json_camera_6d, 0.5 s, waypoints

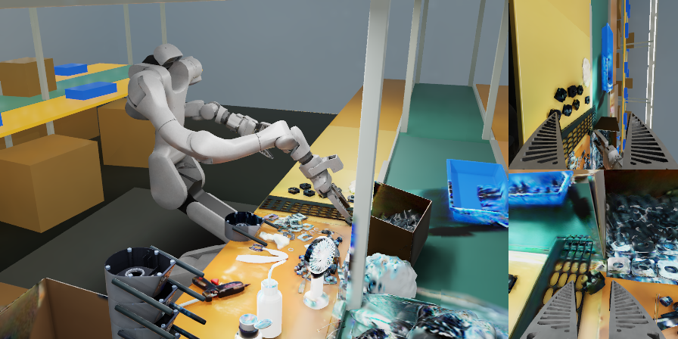R 338 147 1793, 61 76 22, -19 41 -89, 62. L 100 -110 2110, 87 46 -16, 35 -82 -45, 119. Camera 813, 0 -94 -34
{"right": {"position": [0.338, 0.147, 1.793], "rotation": [0.766, -0.506, -0.396, -0.192, 0.409, -0.892], "gripper": 0.062}, "left": {"position": [0.100, -0.110, 2.110], "rotation": [0.336, -0.335, 0.880, 0.352, -0.822, -0.447], "gripper": 0.119}}

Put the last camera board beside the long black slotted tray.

{"right": {"position": [0.363, 0.183, 1.803], "rotation": [0.762, -0.499, -0.413, -0.190, 0.439, -0.878], "gripper": 0.064}, "left": {"position": [0.100, -0.110, 2.110], "rotation": [0.336, -0.335, 0.880, 0.352, -0.822, -0.447], "gripper": 0.119}}
